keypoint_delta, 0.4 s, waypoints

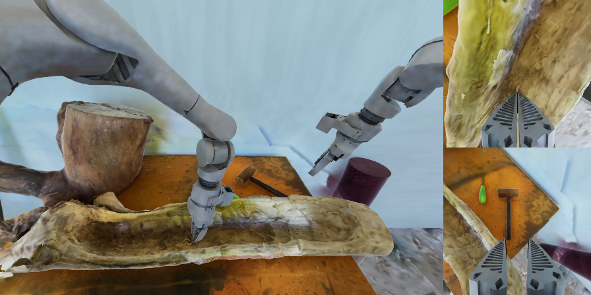R 364 375 500, -17 94 30, 66 -12 74, 60. L -86 543 319, -22 97 -11, 47 1 -88, 0. Base. Camera 581, 0 50 87, 100 -1 0

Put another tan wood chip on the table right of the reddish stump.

R500500500497500496503499503 L529496513497500502498500502 B500500500
